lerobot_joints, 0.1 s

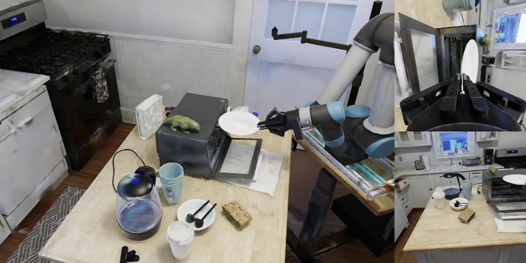R joints -193 -84 150 -220 -115 -78, 443 -72 223, 70 -59 -41, 31 -26 91, 4. Camera 1084 805 951, -31 -75 -58, -92 38 0
{"j1.pos": -193.1, "j2.pos": -83.6, "j3.pos": 150.3, "j4.pos": -220.4, "j5.pos": -114.8, "j6.pos": -78.2, "grip.pos": 4}

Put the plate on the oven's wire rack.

{"j1.pos": -193.0, "j2.pos": -78.2, "j3.pos": 151.1, "j4.pos": -226.4, "j5.pos": -114.8, "j6.pos": -78.1, "grip.pos": 1}
